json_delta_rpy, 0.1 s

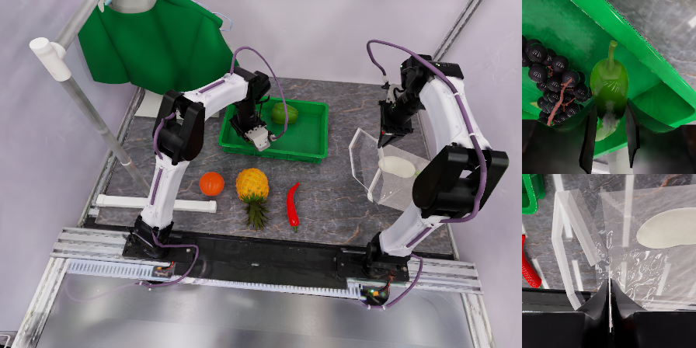R 314 -304 193, 18 7 -98, 2 -100 -7, 1. L 407 105 64, -6 -6 -100, -64 76 -1, 26. Camera -184 13 837, 49 2 -87, 8 -100 2

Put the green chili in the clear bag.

{"right": {"grip": 0.00}, "left": {"position": {"x": -11.8, "y": -18.2, "z": 12.5}, "rotation": {"roll": -4.4, "pitch": -0.1, "yaw": -0.8}, "grip": 0.00}}
